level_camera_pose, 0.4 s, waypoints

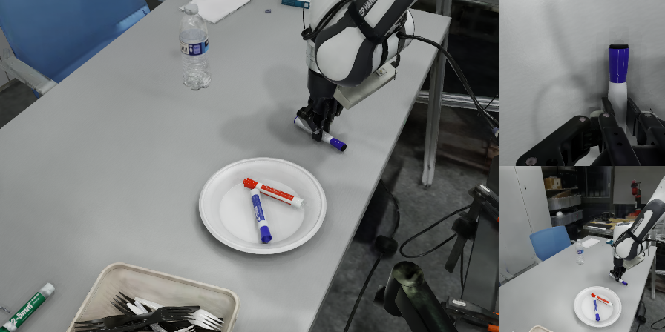R 147 718 831, 1 100 0, -73 0 -68, 19. Camera 732, 0 70 71, 100 0 0
R537679458501600500427500432019

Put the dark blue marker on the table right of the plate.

R537679458501600499426500433033
